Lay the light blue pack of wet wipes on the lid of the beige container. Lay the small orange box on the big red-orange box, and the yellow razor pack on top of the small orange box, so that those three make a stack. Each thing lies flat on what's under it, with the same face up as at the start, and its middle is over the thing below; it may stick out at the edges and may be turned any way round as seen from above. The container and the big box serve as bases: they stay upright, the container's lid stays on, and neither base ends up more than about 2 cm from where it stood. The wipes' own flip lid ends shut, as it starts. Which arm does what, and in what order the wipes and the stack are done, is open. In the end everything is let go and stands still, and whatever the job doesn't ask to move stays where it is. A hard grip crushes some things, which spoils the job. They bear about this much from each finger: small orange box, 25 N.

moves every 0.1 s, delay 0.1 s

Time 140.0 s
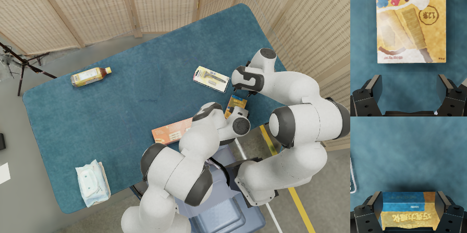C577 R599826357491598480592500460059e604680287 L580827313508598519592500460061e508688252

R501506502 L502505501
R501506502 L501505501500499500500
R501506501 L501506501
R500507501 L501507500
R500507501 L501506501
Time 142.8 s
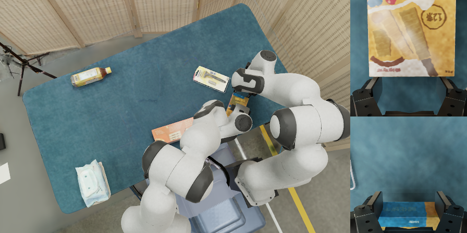C577 R598825355491598482592501461059e604679284 L581827316507598519592501461061e508689254

R497501495 L503497504
R498501495 L503497504
R498501495 L503497504
R498501495 L503497504
R498501495 L503497504
R494498493498501499500 L498494503500502499500
R491494491498503499500 L493491502500503499500
R481486485498506500500 L478483498501506499500
R474480480499508500500 L469477495501509499500
R466478475499511500500 L458474492500511498500
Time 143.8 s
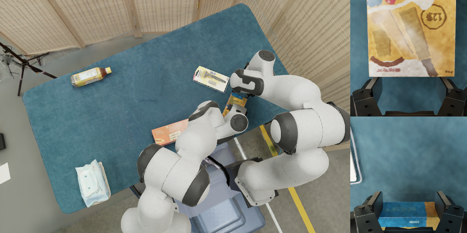C577 R593820352490598483588500453059e604677279 L572822314508598518589501453061e504685248

R462480473499513500500 L453476492500513498500
R460488471498513501500 L451483491500514498500
R459493470498513500500 L455488491500513498500
R475499480499508500500 L475493496500508498500
R473500480499508500500 L473494497501509498500
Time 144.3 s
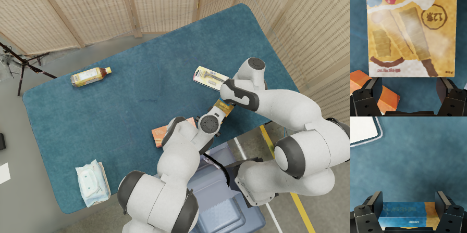C577 R576813342487598485577500436059e603673266 L548816309512598515577500437061e496676232

R466502475498512501500 L463495495501513498500
R450501468499515500500 L444496492501516498500e523493462
R448500465499515500500 L441496490502518498500e521495464
R450500464498515501500 L443493492502520497500e513496470
R446500464498515501500 L440492493502521496500e506497476
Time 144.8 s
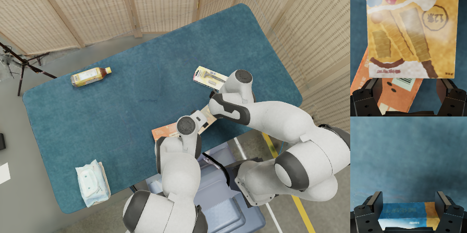C577 R558814330484598489558500419059e601672259 L523816304513599511562500422061e501673221

R443500463499515501500 L439492493502521496500e500497482
R445500464499516500500 L442494493501520496500e495498489
R453501470499514501500 L454498494501516496500
R461504476500511500500 L465503496500513498500
R472510484500508500500 L480508498500509499500
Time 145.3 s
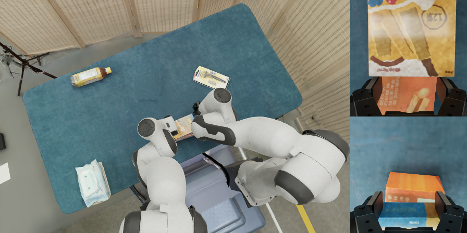C577 R535814315481598493535500406059e597672256 L494815300518598508536501407061e499672216

R476513487500506500500 L485512499499507499500
R485512493500503501500 L495512501500504498500
R490509497 L502510502
R495504499 L507505502
R494501499 L506501502
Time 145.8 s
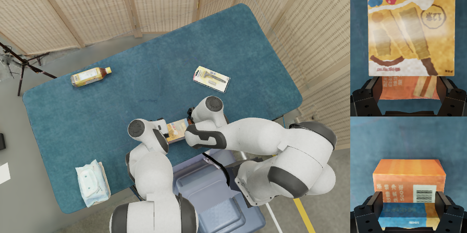C577 R530820312481598494530500405059e593673260 L488820299519598506530500405061e494673221

R494499499 L506500502
R494499499 L506500502
R494499499 L506500502
R494499499 L506500502
R494499499 L506500502
R494499499 L506500502
R500498500 L501499500
R505497502 L495498498
R511486504 L490487496
R515477505 L487476495
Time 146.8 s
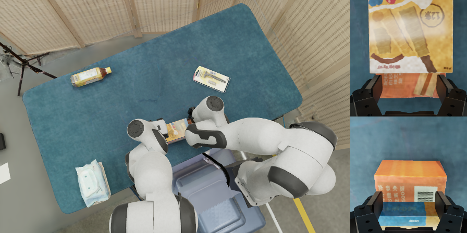C577 R531819313480598494530500405059e593673260 L487820299520598506530500405061e494673220

R517478520500505498500 L485472493499500501500
R518488534500511497500 L482476490499500502500
R520505551500514495490 L477486488498500504500
R519512557500516495490 L476491487498501504500
R518515559500517494486 L477494488498501504500
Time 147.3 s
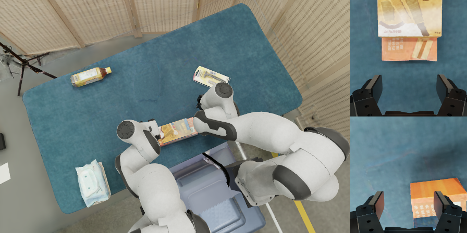C577 R542814332484599498510500401049e597673262 L475808294514599505530500405061e504672208

R519514558500517495493 L476494488498500504500
R519513558500516495489 L476493488498500504500
R519513558500516495493 L477492487498500504500
R519514557499517494489 L477492487498501504500
R518513558498517494493 L476493487498501505500
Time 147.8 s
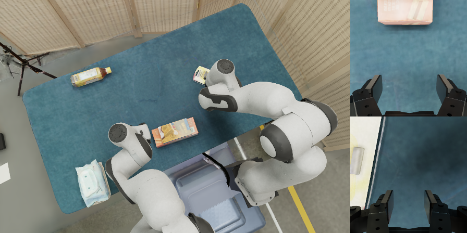C577 R554821363493600502478500403034e594680284 L462804288506600502530500405061e507673205

R517513554498515495490 L478494489498500504500
R516512550498514495495 L480494490498500504500
R511509534499510496495 L486495493
R506504522499506497500 L491497495
R501501507 L497499498
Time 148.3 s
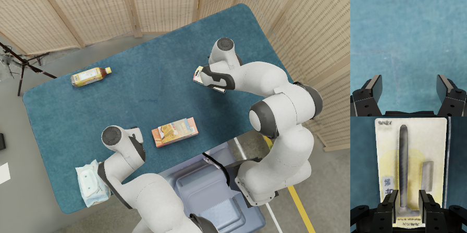C577 R561826384499600500458500409023e592688298 L454802284500600500531500405061e510674203

R501501502
hold
hold
hold
hold
hold
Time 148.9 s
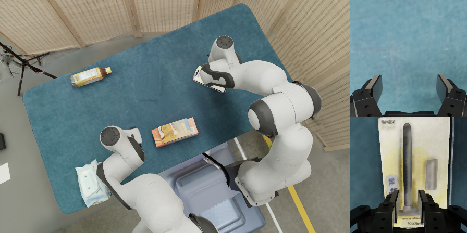C577 R561826385500600500456500410023e591689299 L453802284501600500530500405061e510674203

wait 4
R500503500
R500506501
R500505501
R500505502
R500505501500499500500
